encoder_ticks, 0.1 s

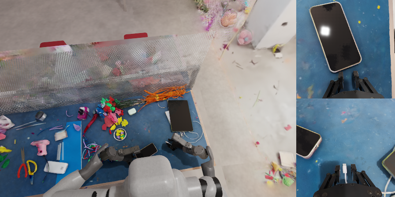R joints -35 23 8 -127 -8 29 54, 290 -136 33, 45 63 -63, 81 -59 0, 24. L joints -11 66 44 -131 -26 50 -44, 203 111 18, -7 -52 -85, -97 -17 18, 23. Camera 45 7 1249, 44 -3 -90, -10 -99 -2
1654,2311,2135,601,1959,2374,2666,24,1919,2803,2545,555,1757,2622,1552,23

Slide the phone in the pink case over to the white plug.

1654,2311,2135,601,1959,2374,2666,24,1900,2785,2567,554,1764,2628,1576,22
